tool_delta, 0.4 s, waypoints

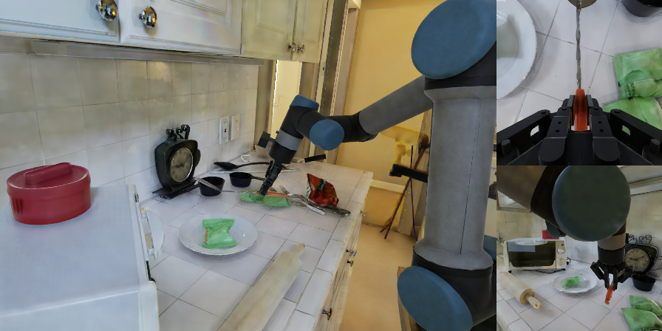R 74 372 922, -33 94 4, 13 0 99, 13. Camera 461, 2 31 95, 100 -6 0

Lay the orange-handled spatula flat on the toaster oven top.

R584388475492484539487
